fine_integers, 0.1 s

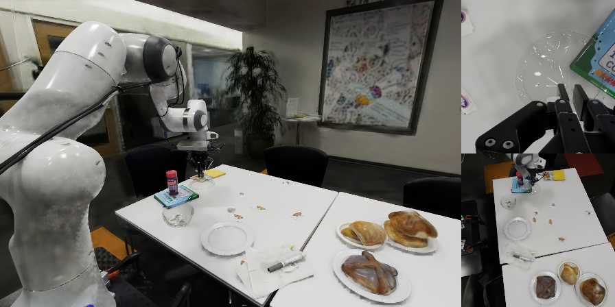R 642 236 125, -3 -2 -100, -30 95 -1, 14. Camera -99 -463 534, 78 55 -29, 57 -82 -3
64169,23584,12515,4714,-30762,297,1440

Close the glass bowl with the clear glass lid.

59109,22021,13822,3677,-31162,61,13
